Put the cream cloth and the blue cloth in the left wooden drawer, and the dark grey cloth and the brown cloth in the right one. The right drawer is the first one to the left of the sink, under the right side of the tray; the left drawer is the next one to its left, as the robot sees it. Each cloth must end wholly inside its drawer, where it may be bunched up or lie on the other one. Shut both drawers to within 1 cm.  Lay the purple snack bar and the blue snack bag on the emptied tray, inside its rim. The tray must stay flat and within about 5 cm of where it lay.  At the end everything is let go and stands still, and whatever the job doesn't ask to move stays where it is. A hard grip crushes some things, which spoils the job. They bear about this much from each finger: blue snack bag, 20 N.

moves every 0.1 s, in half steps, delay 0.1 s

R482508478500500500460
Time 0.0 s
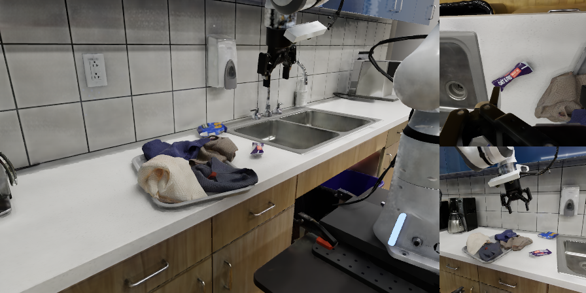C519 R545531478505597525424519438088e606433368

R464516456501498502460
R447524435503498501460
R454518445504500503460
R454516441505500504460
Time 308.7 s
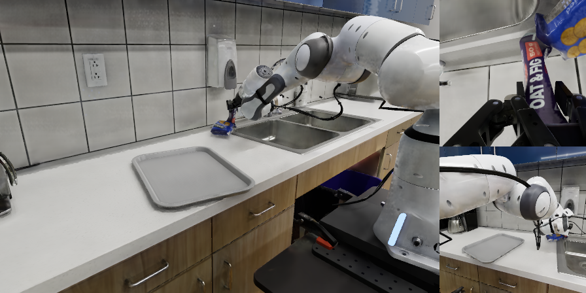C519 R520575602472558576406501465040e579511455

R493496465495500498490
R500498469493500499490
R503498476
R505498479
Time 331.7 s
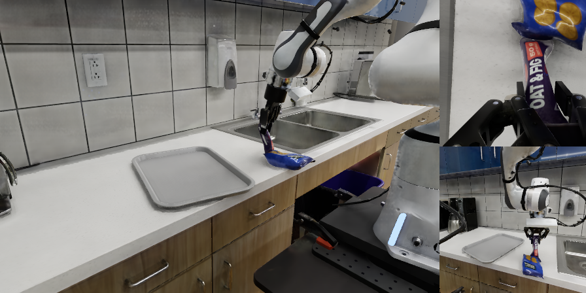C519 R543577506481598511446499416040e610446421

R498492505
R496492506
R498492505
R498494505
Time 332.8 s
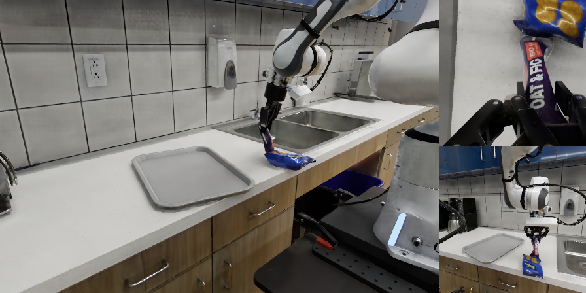C519 R543575506482598512446500416040e609446420

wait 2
R488498508
R480494517
R470478520496504497490
R459464521494510492490
R451444509485522483490
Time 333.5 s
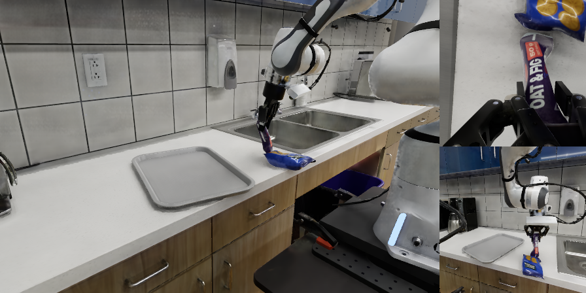C519 R541574508481597513446501416040e608446420

R446426496481534476490
R444430484476540474490
R447440476473544473490
R452464468471546474490
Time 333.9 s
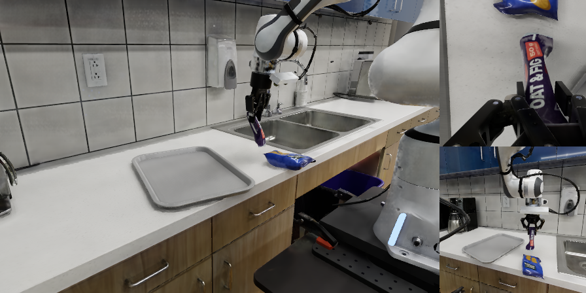C519 R532565506491599505435498424040e602445420

R457486468468546478490
R453504466467546479490
R449516466463548481490
R443522464461548482490
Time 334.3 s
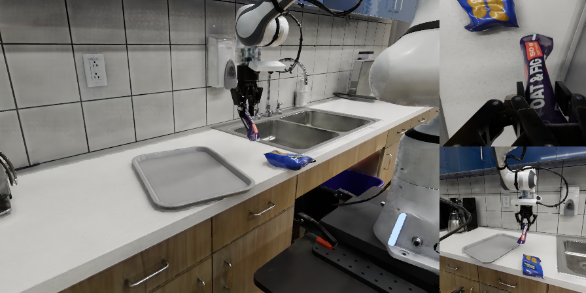C519 R524560499501600492421496439040e596446422

R441524463461548482490
R439526464463548481490
R439524464463548481490
R441526463462548479490
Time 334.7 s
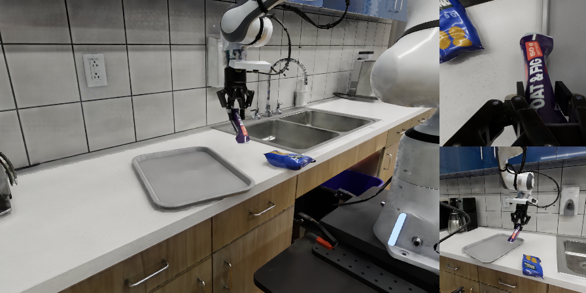C519 R515562491504597475410493458040e591453429

R442526462462548479490
R446530460461546477490
R448532459463546476490
R447540453461542482490
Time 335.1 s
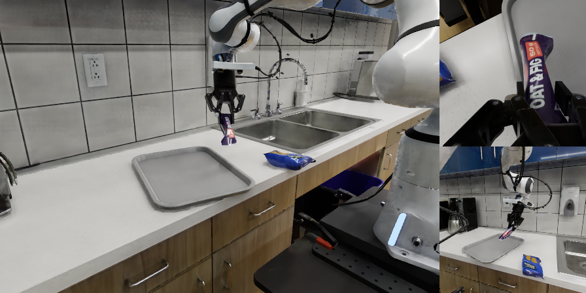C519 R505563483503591458402493479040e586460435

R446544447460540484490
R458542458469532487490
R464546456468528490490
R463550449468528490490
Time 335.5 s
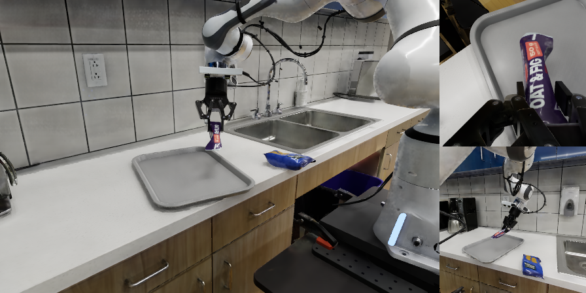C519 R496567475496582443400494497040e583467440

R465550450469526491490e476546524
R463556445469526491490
R461564441469528491490
R462564443471526492490
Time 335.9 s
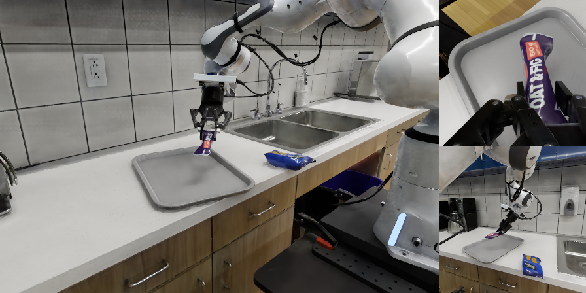C519 R491571468490574433401493508040e582471443

R464568438469526491490
R464572435469528491490
R467566440470526490490
R475572447475522490490
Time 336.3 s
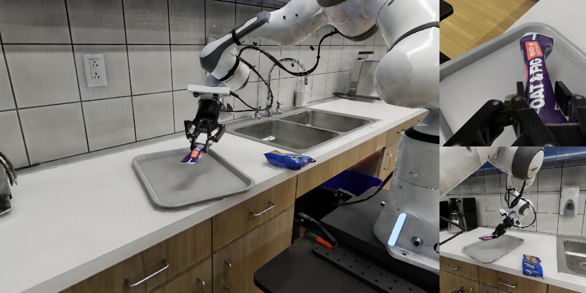C519 R483578458479562424403493522040e581477446

R483572457479516490490
R487570466482514491490
R493558474486510491490
R497554481490508489490
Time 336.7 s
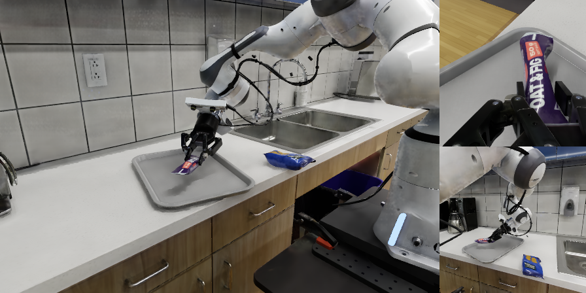C519 R479585452472555421405495530040e581483449

R503550487493504490490
R504548491495502489490
R507546492496502488490
R506546495496502488490
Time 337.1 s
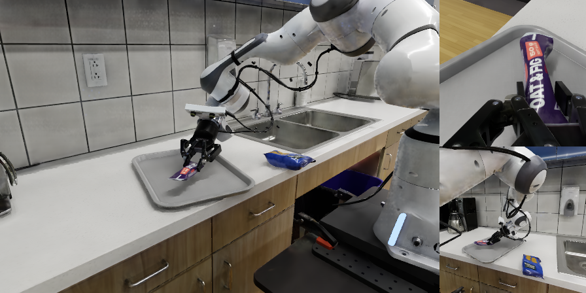C519 R479589451471553420405495532040e581486450

R506548495497500490490
R506548495497500490490
R506550495497500490490
R505544497499498489490
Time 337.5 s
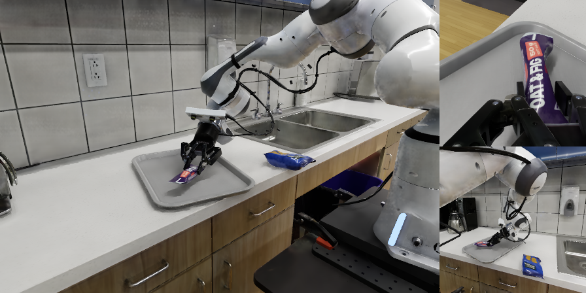C519 R479591451470552420406496533040e581487451

R505540497499498489490
R505534497500498491490
R505532497500498491490
R507532496499498489490
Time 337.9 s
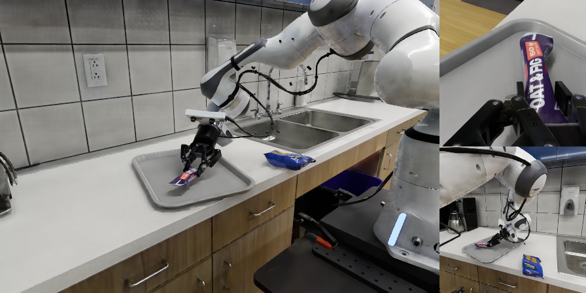C519 R478593451470552420406496533040e580488451

R507532496497498490490
R507528496498498492490
R505518497498498492490
R506508499499498494490
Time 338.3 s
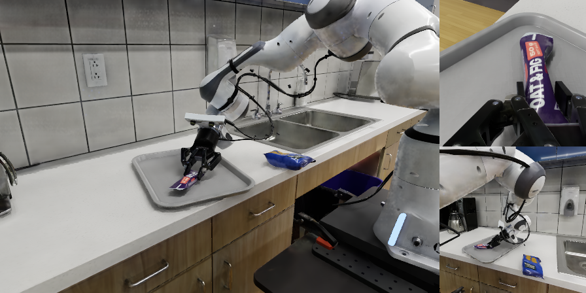C519 R479596450471553420406498533040e579489451

R505502502
R505502502
R505502502
R504502500
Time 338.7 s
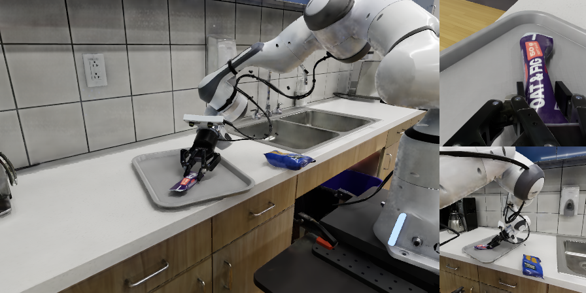C519 R479597450473553420405500532040e578490451

R504502500
R504502500
R504502500
R505492502500500500535
R505484506500500500535
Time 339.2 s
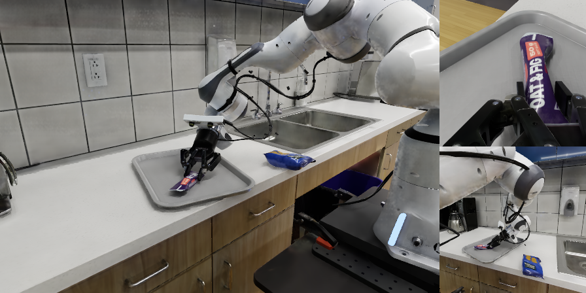C519 R479597450473553420405500532040e578490451

R506474508500500500535
R505460511498500501527
R508438516498500501518
R514418522501500502509
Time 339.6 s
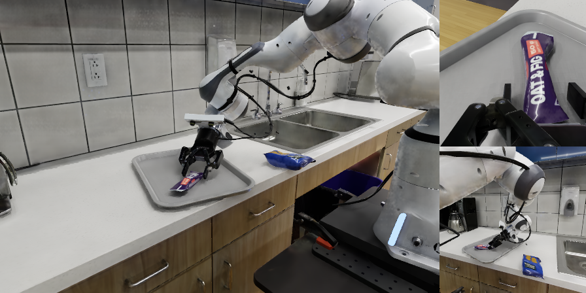C519 R480596452473553419405501532070e579490451

R528406528495510496500
R540400529491522491500
R555408528486532485500
R567418522480540483500
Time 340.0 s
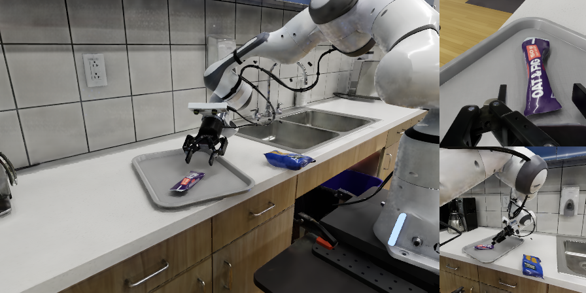C519 R484587458472553420407506536075e582485450

R575428515478544480500
R581434513477544478500
R582438510477544478500
R582438510479544477500
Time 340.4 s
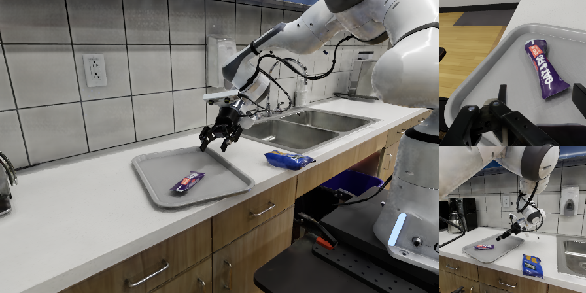C519 R495579465461549422418520553075e592478449

R580440511481546476500e544408446
R580440511480546474500e537408441
R582444510480546474500
R581446508480544474500
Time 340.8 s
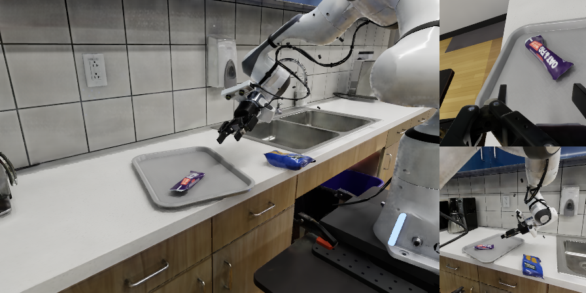C519 R507573470450546427435535567075e600470444

R581450505480546474500
R582454503480546474500
R585460499479546477500
R587464498476546479500
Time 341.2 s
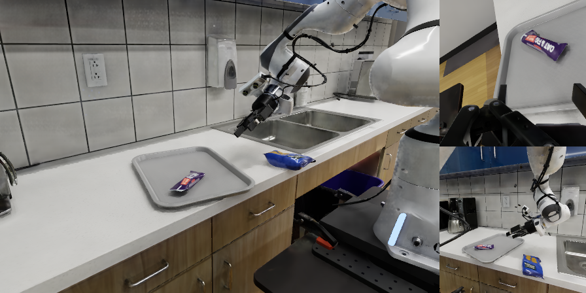C519 R520568475441546434455550574075e605462438

R588470495472546485500
R589472495469546491500
R560478490476534497500
R560482490475534499500
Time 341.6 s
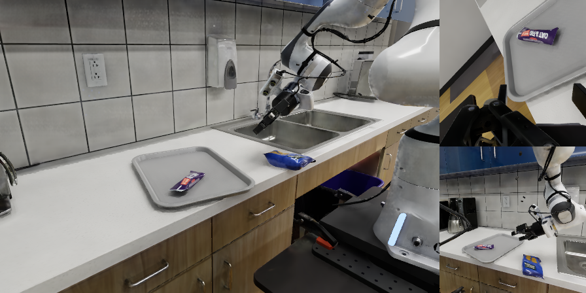C519 R534565477432543441475563574075e610457433

R562484489473536500500
R545484488478528500500
R557486489478532500500
R564488489475536499500
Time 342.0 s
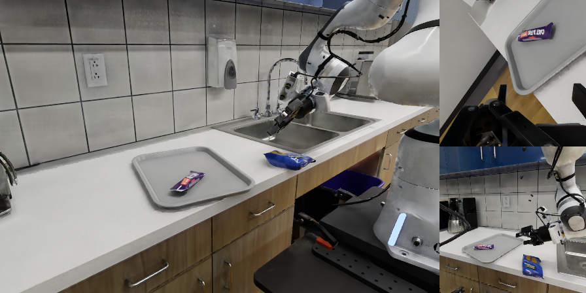C519 R543565478425537445485571569075e614456432

R548488489479530499500
R557488489476532501500
R563488490473536500500
R546488490479530502500e511480474
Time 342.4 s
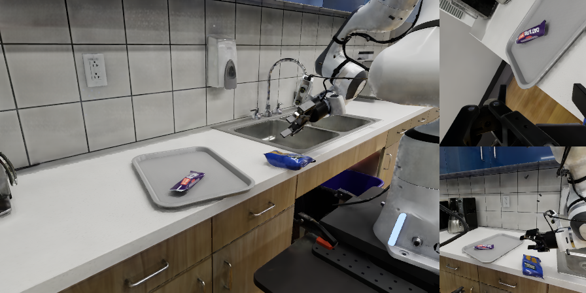C519 R553566478419533451494579562075e619456430

R556488491478534500500
R562490493475538499500
R546486492479530499500
R554486492478534500500
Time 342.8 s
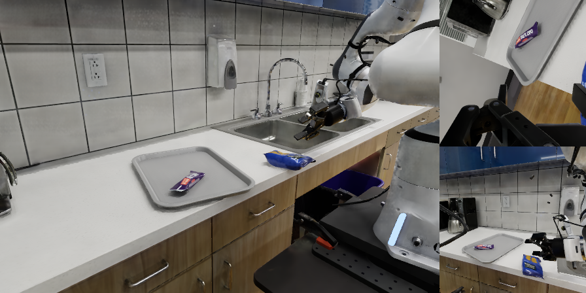C519 R565567478412527461505586550075e623456429

R563488495474538502500
R546488494480532501500
R551492494478534500500
R553496493473538500500
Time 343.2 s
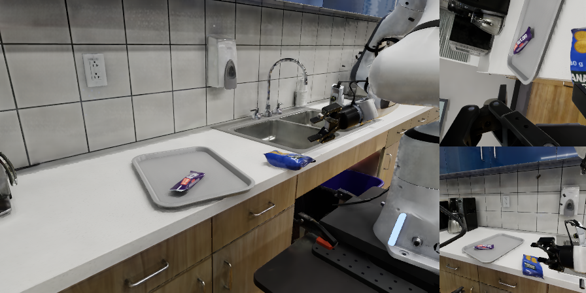C519 R575568478408524470512592539075e627456427

R550504492470544502500
R549512491471548504500
R538522487475552508500
R527532486480554513500
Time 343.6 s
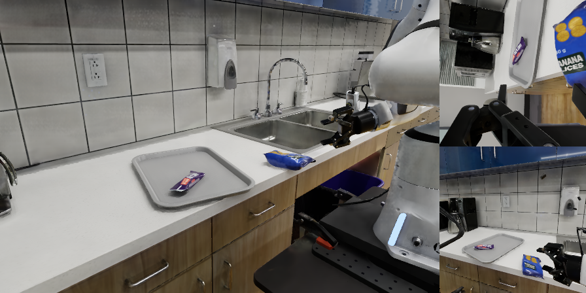C519 R584570478404522482517595524075e630456425

R512548485480556515500
R502562481482556514500
R493570481484556513500
R490572480487556514500
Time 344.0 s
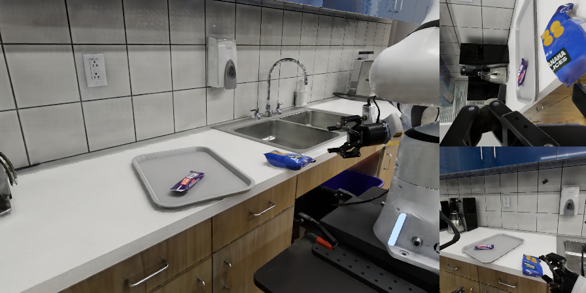C519 R588576475401513507514599507075e636459424

R490554485493542508500
R486548487496538505500
R484542495496534502500
R482540496498532501500
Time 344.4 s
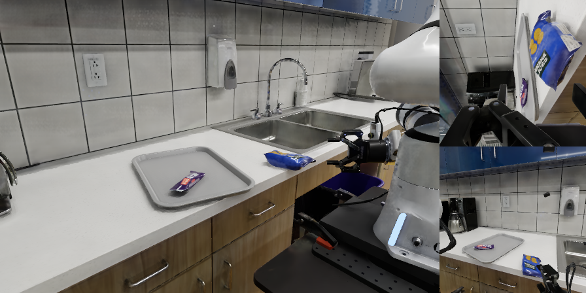C519 R588584473403508524508600499075e641463425

R484532495500526500500
R484528495502522499500
R485524497503522496500e507508501
R485522497503520496500e506506499
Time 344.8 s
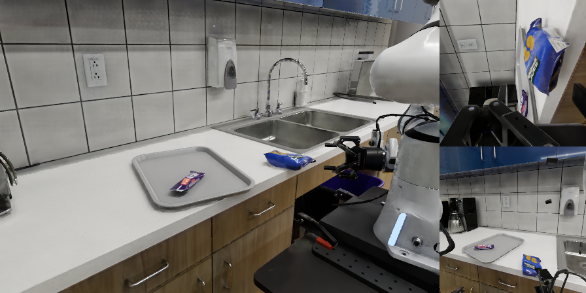C519 R586588474406506535505600496075e643467426

R482522496502520495500
R481524494502518495500
R480526492502518495500
R482522491500514496500
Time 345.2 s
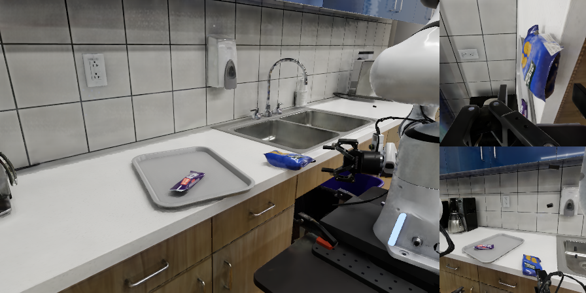C519 R584590474409505542504600497075e644468427

R485516492500510496500
R487512493499508494500
R490508494501508493500
R491508496501506493500
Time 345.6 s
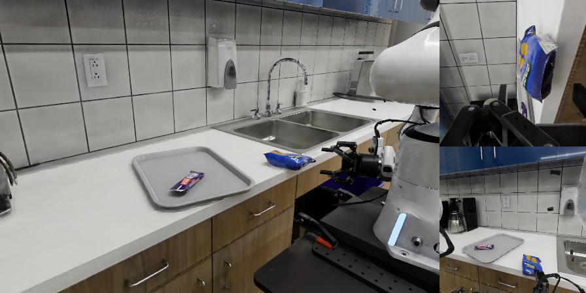C519 R584592474410505544503600497075e645470428

R490508494501506493500
R490504494500506496500
R493498495
R498496496
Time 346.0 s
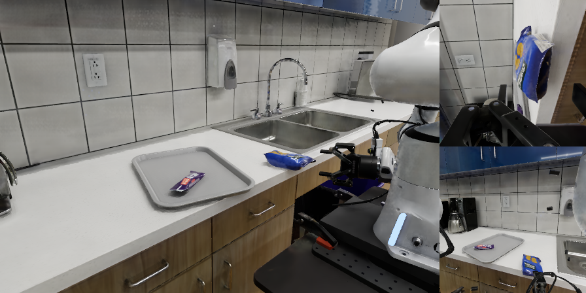C519 R582593473411507546506600496075e645470428

R503494501
R505494502
R504494503
R501496502
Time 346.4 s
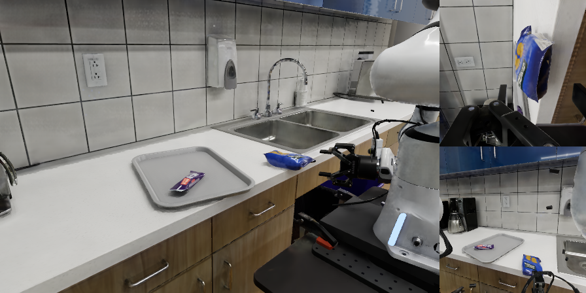C519 R582593473412507547506600497075e645470427

hold
hold
hold
hold
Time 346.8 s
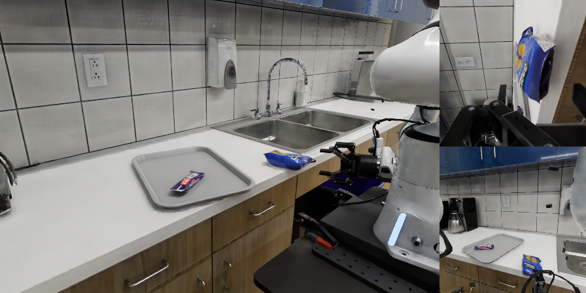C519 R582593473412507547506600497075e645469427

hold
R488508506
R477514512501498502500
R464516518
R456518520
R453520522
R457520522
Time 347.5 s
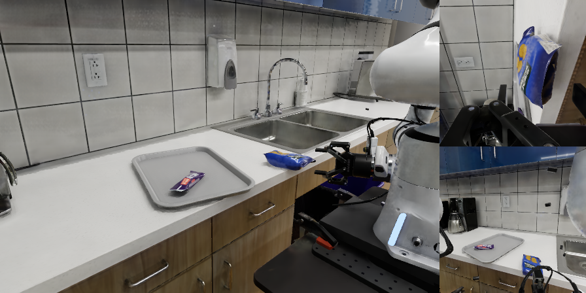C519 R578593475412507547506600497075e644469428

R467518519
R475518517
R481518516
R484518517
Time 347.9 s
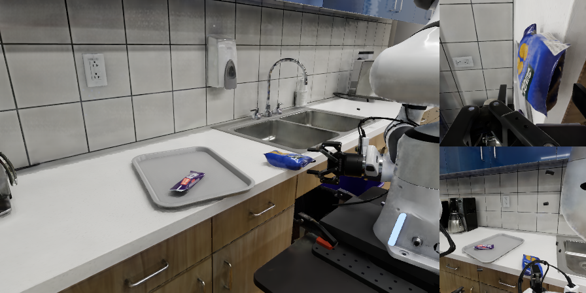C519 R573593477412507546506600496075e642470430

R483518515
R481518516
R481518516
R485516514
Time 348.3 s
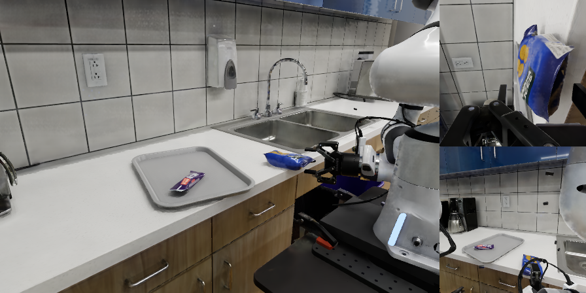C519 R571593478412507546506600496075e642470431

R490516512
R494516510
R497516508
R497516508
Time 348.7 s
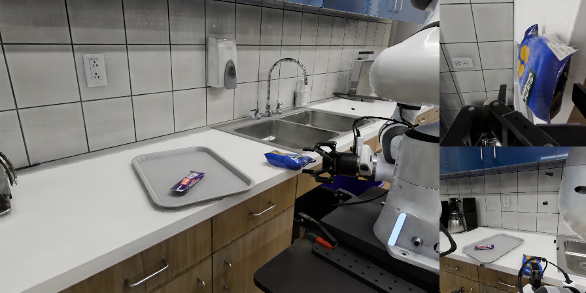C519 R570593479412507546506600496075e641470431

R496516506
R496512505
R499508503
R501502502
